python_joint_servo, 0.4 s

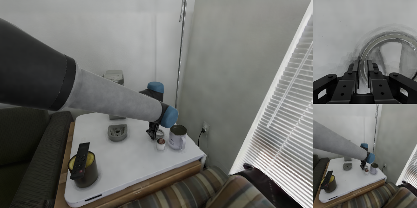R joints -192 -27 59 -122 -90 -109, 820 -33 25, 0 0 -100, 99 12 0, 9. Camera 337 -334 521, 76 46 -46, 54 -84 4
arm.servo_j([-3.347, -0.476, 1.037, -2.130, -1.570, -1.899])
arm.gripper.move(0.009)

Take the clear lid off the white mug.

arm.servo_j([-3.348, -0.499, 1.038, -2.108, -1.570, -1.900])
arm.gripper.move(0.022)
